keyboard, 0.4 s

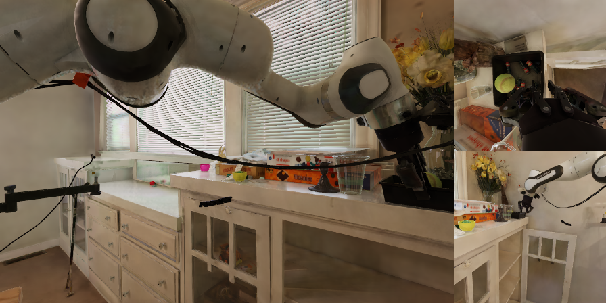R 432 108 487, 45 89 6, -65 38 -65, 40. Camera 152, 0 4 100, 100 1 0

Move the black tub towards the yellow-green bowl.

> r1
